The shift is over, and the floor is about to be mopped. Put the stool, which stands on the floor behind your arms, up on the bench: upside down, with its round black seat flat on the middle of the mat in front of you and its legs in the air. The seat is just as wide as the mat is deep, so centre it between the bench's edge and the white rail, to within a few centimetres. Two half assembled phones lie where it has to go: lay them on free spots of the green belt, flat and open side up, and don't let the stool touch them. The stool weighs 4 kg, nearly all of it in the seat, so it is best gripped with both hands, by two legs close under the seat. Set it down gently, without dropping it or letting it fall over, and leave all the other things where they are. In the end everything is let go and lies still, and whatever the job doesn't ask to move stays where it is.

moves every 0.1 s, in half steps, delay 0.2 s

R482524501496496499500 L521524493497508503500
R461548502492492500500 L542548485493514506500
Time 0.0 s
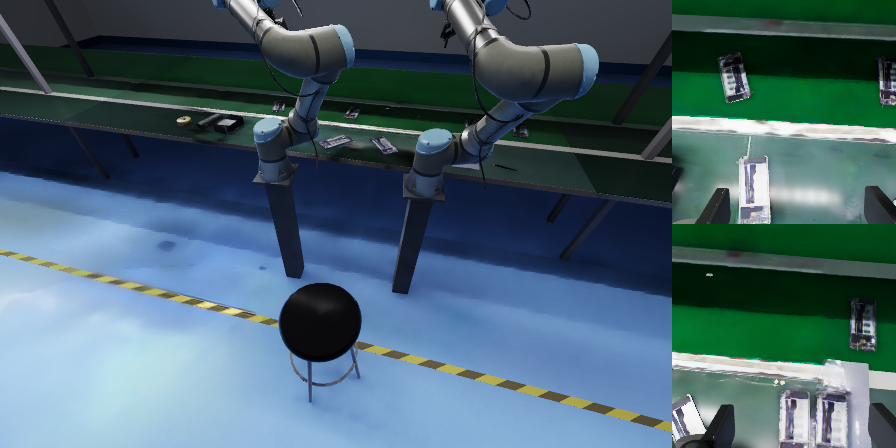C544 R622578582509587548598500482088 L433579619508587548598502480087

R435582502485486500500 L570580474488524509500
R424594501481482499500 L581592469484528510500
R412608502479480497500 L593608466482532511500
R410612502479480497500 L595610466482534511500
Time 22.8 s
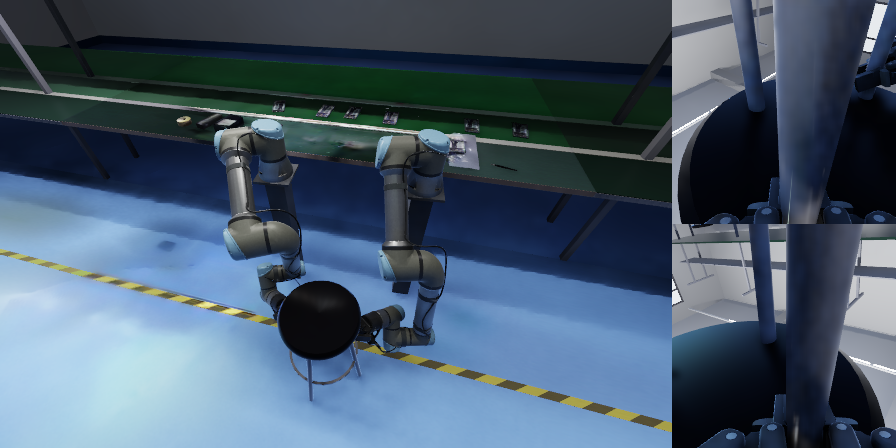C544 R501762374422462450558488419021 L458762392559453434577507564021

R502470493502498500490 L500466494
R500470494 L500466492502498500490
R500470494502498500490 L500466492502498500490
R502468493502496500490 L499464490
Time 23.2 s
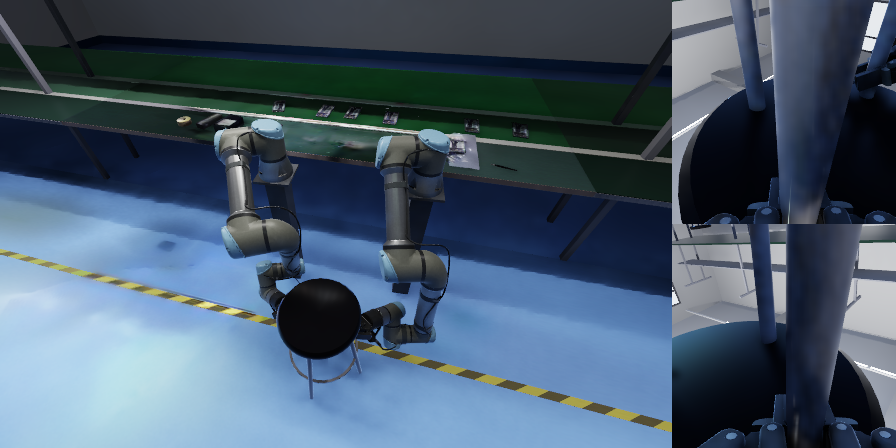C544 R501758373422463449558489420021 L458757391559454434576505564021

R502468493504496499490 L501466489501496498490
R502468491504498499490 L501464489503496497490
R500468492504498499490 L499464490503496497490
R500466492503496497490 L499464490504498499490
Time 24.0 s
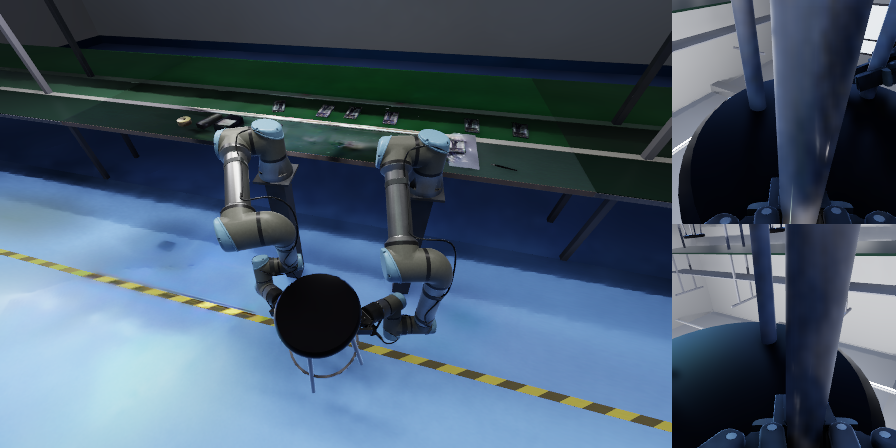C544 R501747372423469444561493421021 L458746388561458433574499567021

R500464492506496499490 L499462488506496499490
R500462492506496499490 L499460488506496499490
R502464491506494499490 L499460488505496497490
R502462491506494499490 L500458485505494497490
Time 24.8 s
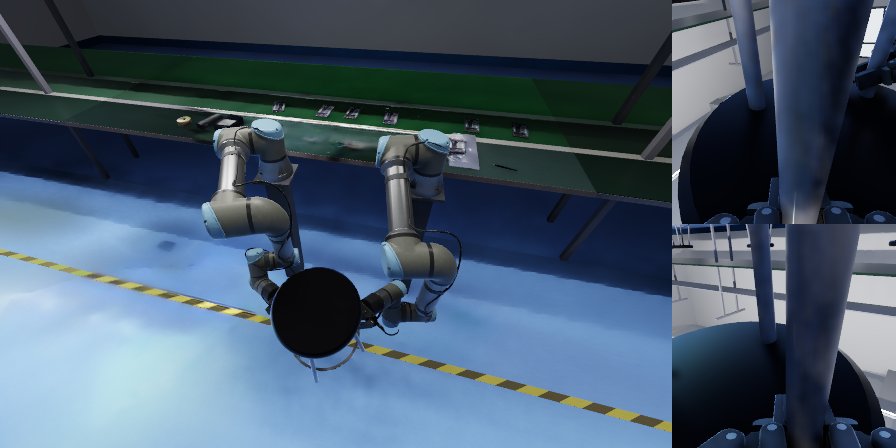C544 R501737371426477437565499424021 L457735384563463432570491570021

R500460494510494498490 L499456486508494498490
R500458494510494498490 L499456486508494498490
R500458494510494498490 L500456485508494498490
R502458493510494499490 L500456485510494498490
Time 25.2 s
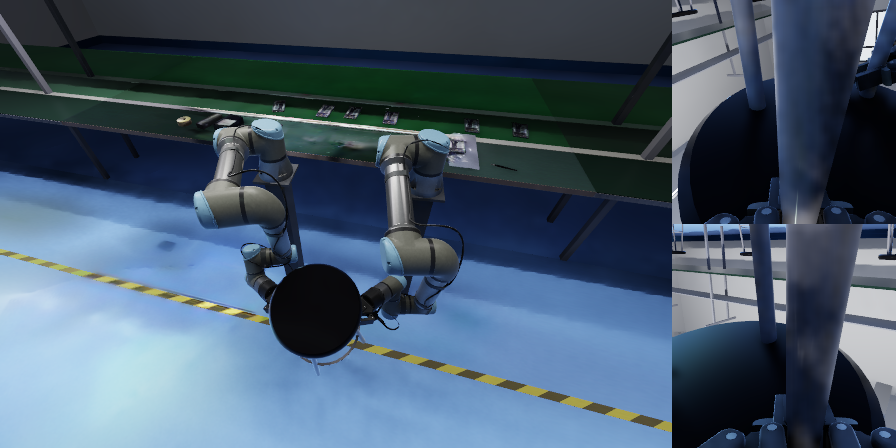C544 R502730370428483433568504427021 L457728382565467432568485572021

R500458494510494499490 L500456485510494498490
R501456496510494498490 L501454487510494498490
R501456496510494498490 L501454487510494498490
R501456498510496498490 L501454487510494498490
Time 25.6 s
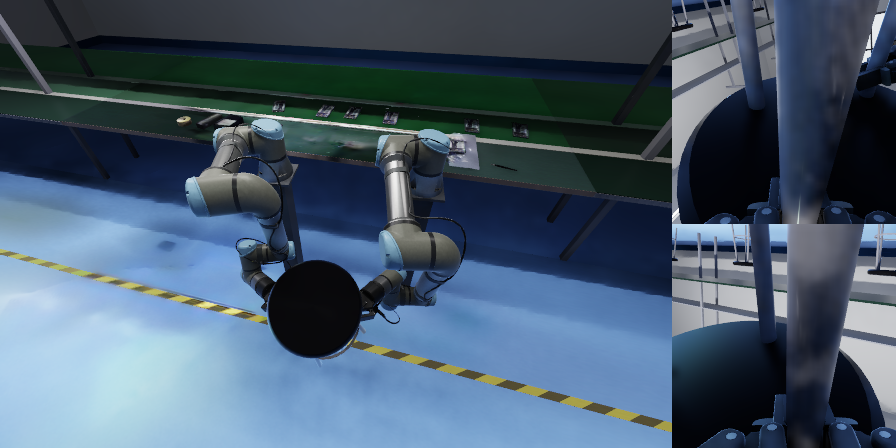C544 R502724369430488429570508429021 L457722380567471432565479573021

R501456496510496499490 L501454487510494498490
R501454498510494498490 L499452488510494498490
R500456498510494498490 L499452490510494498490
R502456500510494498490 L501454489510494499490
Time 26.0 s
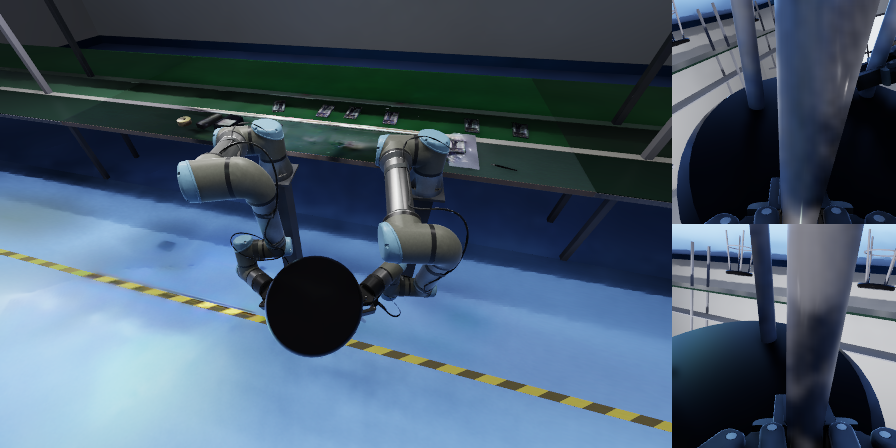C544 R502716369433495426573513433021 L457714378569475432562472573021

R502456500508494500490 L501454489510494499490
R502454501508494500490 L502454491510494499490
R500454502508494500490 L500454492510494498490
R500456502510496498490 L500454494508494498490
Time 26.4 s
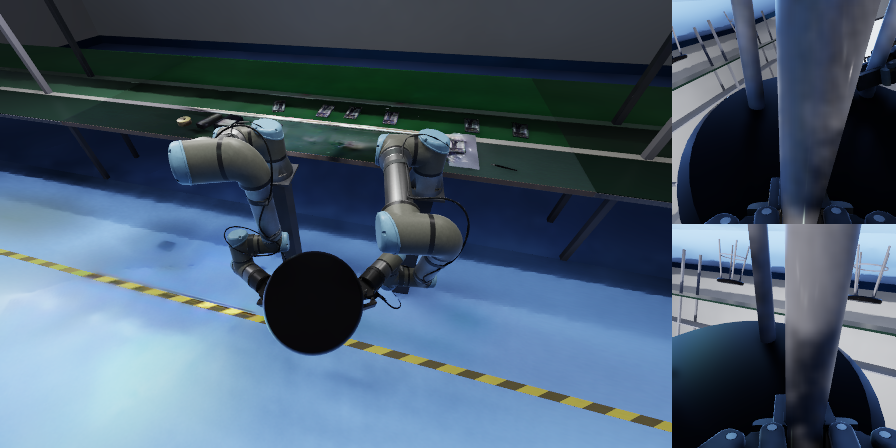C544 R503711369435501424575517436021 L457708376571480433559466573021

R500456502510496498490 L500456494508494498490
R501456504508496498490 L503456495508496498490
R501456504508494500490 L503456495508496498490
R501458504508494500490 L503458495508496498490
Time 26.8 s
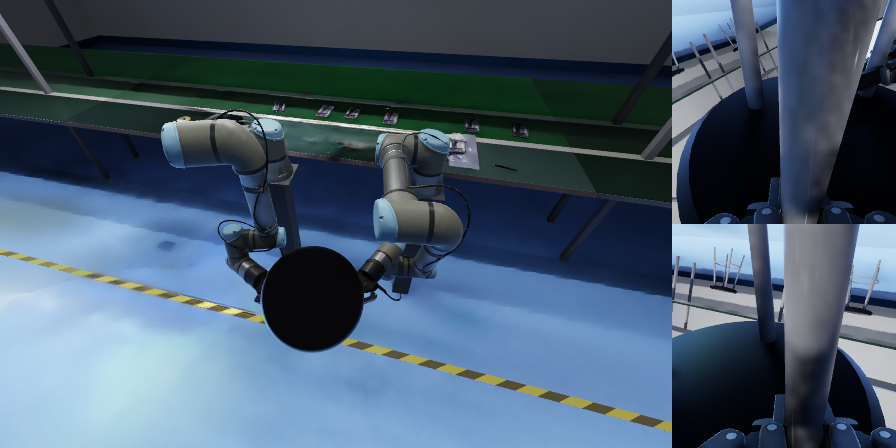C544 R503704370438507422577520440021 L457701375573484434557461573021

R501460504508496500490 L503458495508494500490
R501460506506496500490 L503460497508494500490
R501460506506496500490 L503460497506494499490
R501460506508496500490 L501462498506494499490
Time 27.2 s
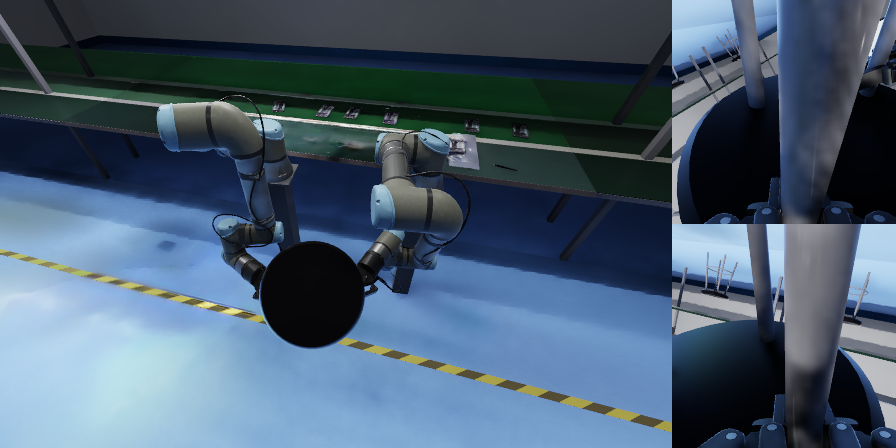C544 R503697371441512421580523444021 L457695375575487435555456571021

R501460506508496498490 L502462500506494499490
R501460506506496499490 L504462499506496500490
R501460506504496499490 L504462499506496499490
R502462508506496500490 L504462499506496500490
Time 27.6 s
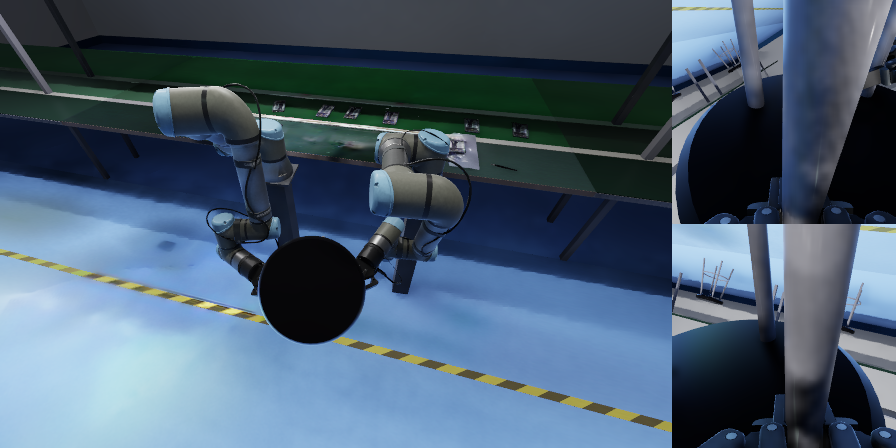C544 R503692373443518420581526448021 L457689375577490437552451570021

R502462508506496500490 L504462501506494499490
R502462508506496500490 L504462499506496500490
R502462508504496501490 L504464499506496499490
R502462508504496501490 L504462499504496499490
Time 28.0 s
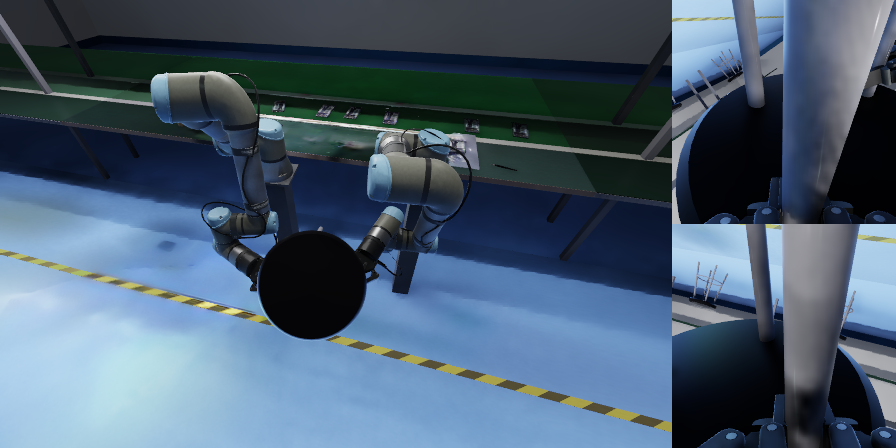C544 R504686374445522419583528451021 L457683375578494438550447569021

R502462508504496501490 L504464499504494499490
R502462508504496501490 L504462501504494501490
R502464510504496501490 L504464501504494501490
R502464510504496501490 L504464501504496499490
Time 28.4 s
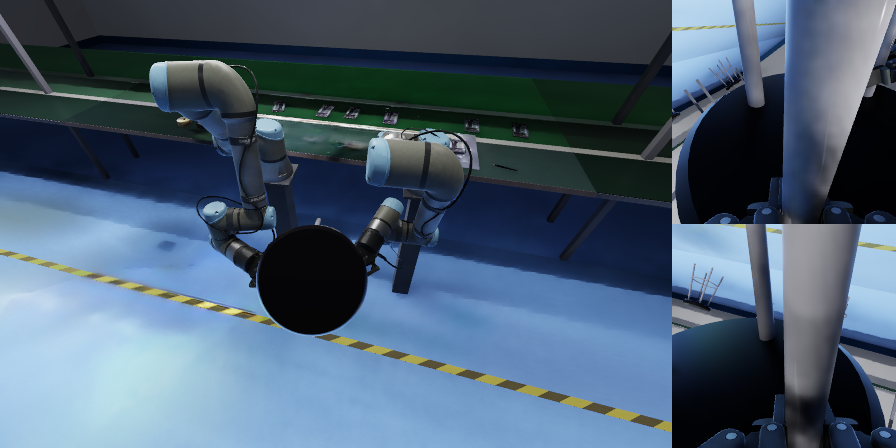C544 R504681376447525419584530455021 L458678375580496440548444567021

R502466510504496501490 L506464500504496499490
R502464510504496501490 L506464500504496499490
R503464512504496501490 L506464500504494501490
R503464512504496499490 L507466502502494501490
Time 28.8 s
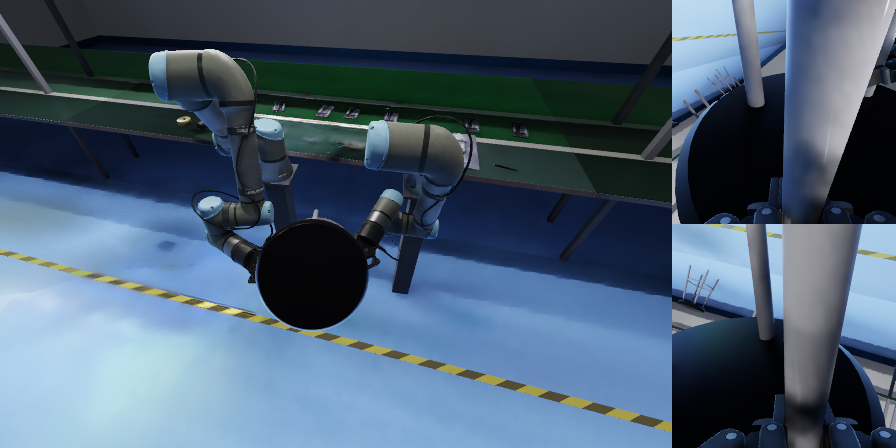C544 R505676378449529419585532458021 L459673376581499442546441566021

R503464512504496501490 L505466503502494501490
R503466512 L505466503502496500490
R503466512502496501490 L507464502504496499490
R502468510502496501490 L507466502504496499490
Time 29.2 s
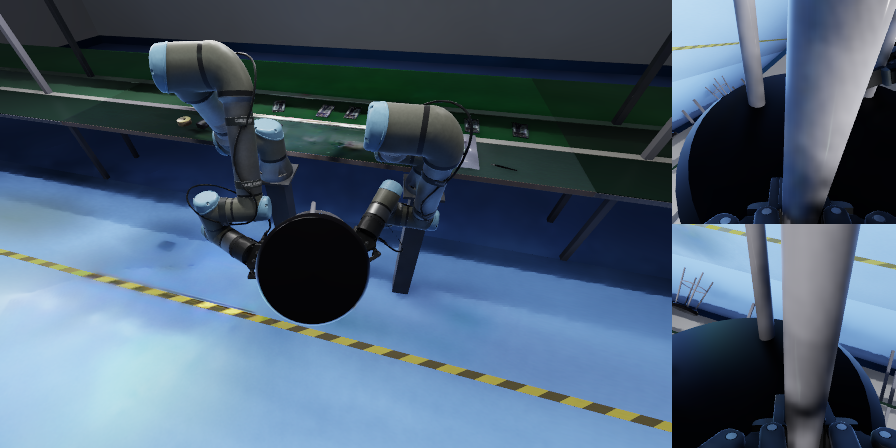C544 R506670380451532419586534462021 L459668377583501444545439565021

R504468509504496501490 L507468502
R504474507 L507474502500494500490
R502476508500498500490 L505478503
R501482504 L504484501
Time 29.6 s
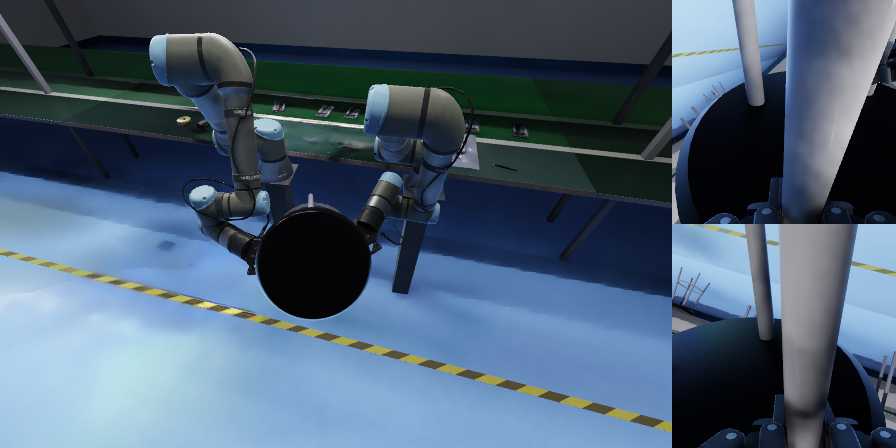C544 R506666382453535419587535465021 L460664378584502446543437564021

R500484502 L504484499500498500490
R500490500 L502490500
R500492500 L502490500
R498492500 L502492500
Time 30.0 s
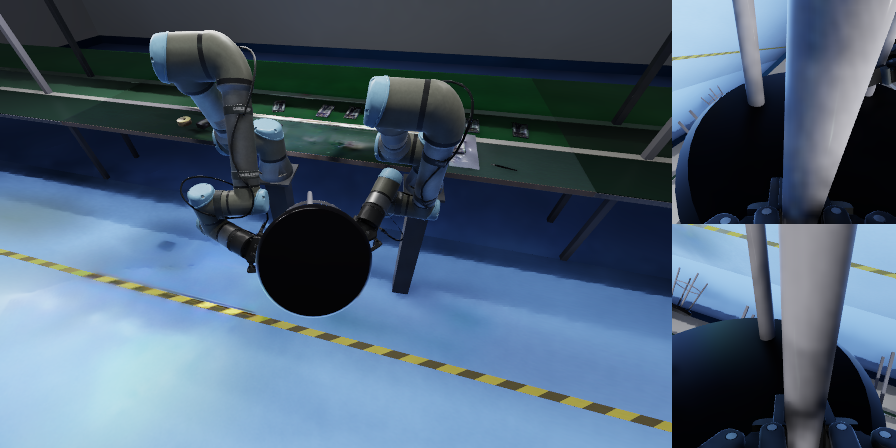C544 R507664383454535419587535466021 L460662378585503447543436564021

R500492500 L502492500
R500492500 L502492500
R500494500 L502492500
R500494498 L502492500
R500496498 L502494500
hold
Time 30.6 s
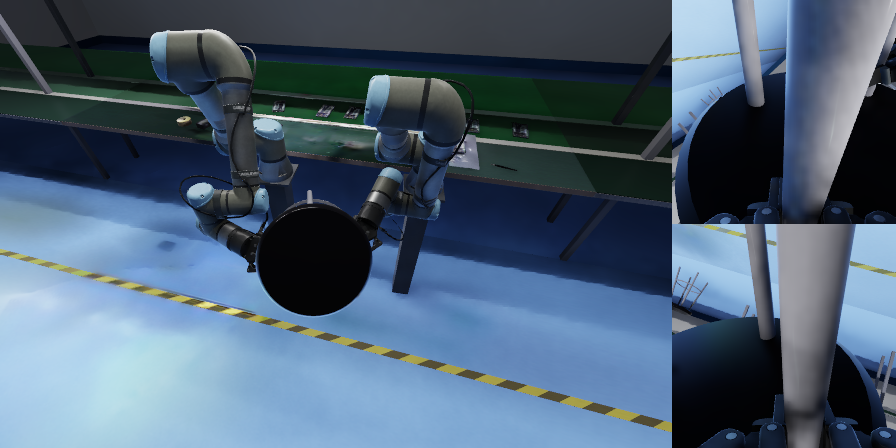C544 R507664383454535418587535466021 L460661378585503447542436564021

hold
R500496500500498502490 L502496500
R500494502 L502494500
R501490504502498501490 L502490501
R501488506 L505486503500498502490
R502482510504498499490 L505482503502496501490
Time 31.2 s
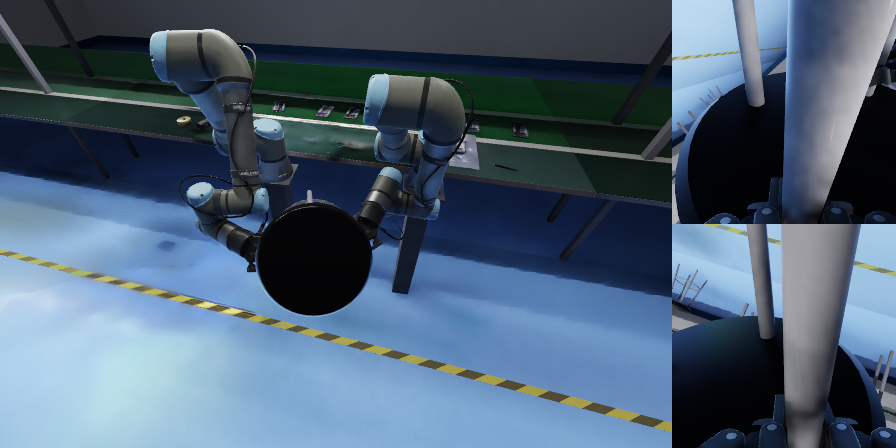C544 R507663383454535418587536467021 L461661378585503447542436564021

R505478511504496499490 L505478505504496501490
R505474513504496501490 L508474506504496499490
R505474513504496501490 L506472507504496501490
R506474515504494501490 L508472506504494501490
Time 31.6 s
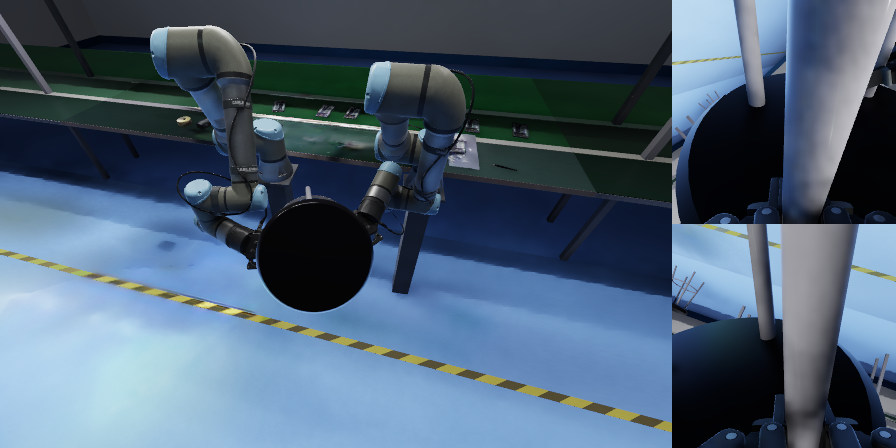C544 R508660385456537418588536469021 L461658379586505449541435564021

R506474515504494501490 L508470506502494501490
R506476515 L508472506502494501490
R506474515502496501490 L508472506502496501490
R506474515502496501490 L508474508504496501490
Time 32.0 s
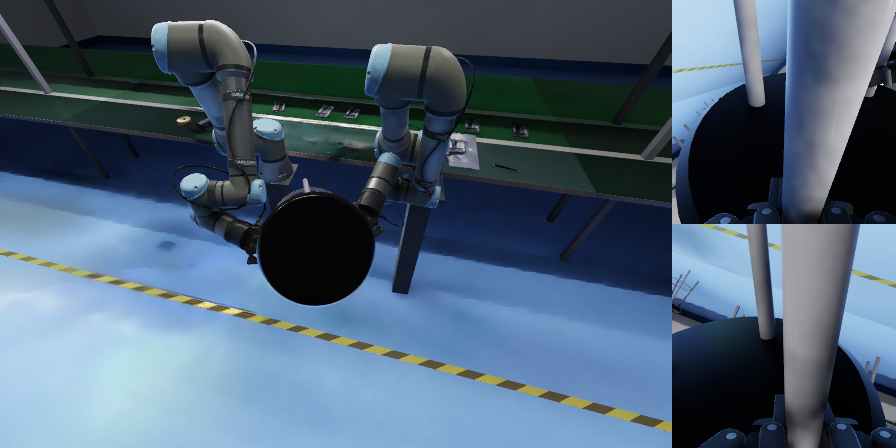C544 R508655387458539418588538473021 L462653380587506452540434563021

R506474515504494501490 L508474508504496499490
R508476515504494501490 L510474508502494501490
R508476516502494501490 L510474508502494501490
R508478516502496501490 L510474508502494501490
